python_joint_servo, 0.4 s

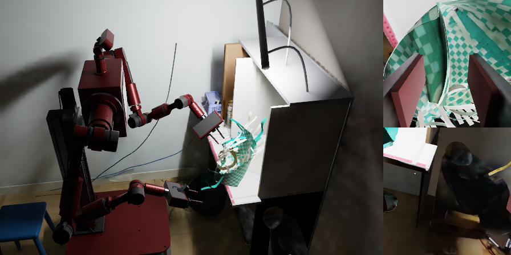R joints 74 -67 -81 -126 17 44 -8, 389 -418 114, 92 0 -39, 11 -96 27, 92. L joints -103 -119 126 -98 6 73 -120, 576 -26 139, 55 -58 -60, 79 13 59, 34. Camera 208 -1553 1291, 11 82 -56, 99 -14 0
right.servo_j([1.292, -1.165, -1.412, -2.199, 0.299, 0.764, -0.132])
right.gripper.move(0.092)
left.servo_j([-1.795, -2.081, 2.198, -1.710, 0.105, 1.279, -2.087])
left.gripper.move(0.034)

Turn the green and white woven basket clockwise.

right.servo_j([1.294, -1.171, -1.414, -2.203, 0.295, 0.768, -0.133])
left.servo_j([-1.802, -2.086, 2.187, -1.658, 0.103, 1.228, -2.086])
